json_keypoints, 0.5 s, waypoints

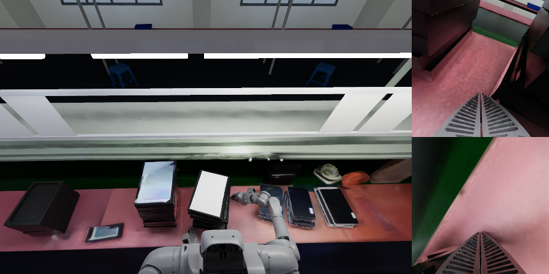R 487 -171 21, 36 49 -80, -56 -57 -60, 0. L 260 144 28, 79 5 -61, 27 -93 26, 0. Camera -83 55 1399, 66 -2 -75, -2 -100 1
{"right": {"points": [443.8, -229.3, 116.6, 492.6, -165.3, 27.0, 481.3, -176.7, 15.0]}, "left": {"points": [164.9, 137.0, 101.3, 262.5, 134.3, 30.9, 257.2, 152.9, 25.6]}}

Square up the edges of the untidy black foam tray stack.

{"right": {"points": [467.2, -187.2, 116.1, 512.0, -117.4, 28.9, 500.8, -128.5, 16.5]}, "left": {"points": [171.0, 121.1, 104.8, 266.7, 125.5, 31.8, 259.4, 143.2, 26.0]}}
